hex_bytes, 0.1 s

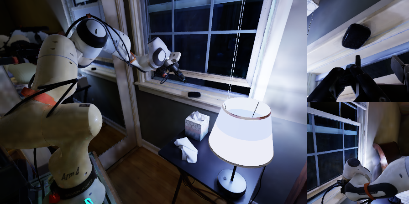R 181 365 1001, 57 80 18, -24 -5 97, 54. Camera 686, -3 46 89, 100 7 0

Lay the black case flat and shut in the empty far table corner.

7EE7DB83587F8688A43CD
